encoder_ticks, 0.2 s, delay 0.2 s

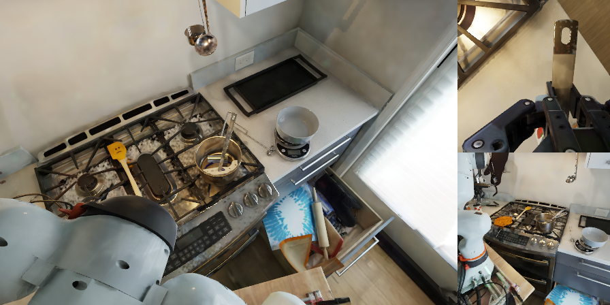R joints 41 28 22 -93 -1 117 -8, 304 590 209, -17 2 -99, -92 35 16, 18. Camera 99 36 903, 53 -12 -84, -22 -97 0
2516,2365,2300,988,2032,3381,1955,18

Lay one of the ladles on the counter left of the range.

2597,2423,2253,1038,2017,3382,2221,0
